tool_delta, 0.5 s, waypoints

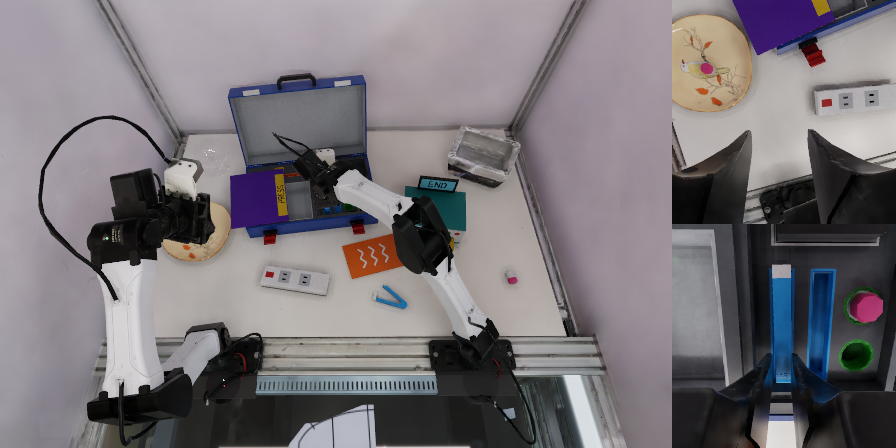R -53 898 594, -6 83 55, 99 -1 13, 12. L -308 675 395, 17 71 68, 97 1 -25, 42. Camera 962, -2 86 50, 100 3 0

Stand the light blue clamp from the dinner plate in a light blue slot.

R489500505500494502488 L500500500500500500501
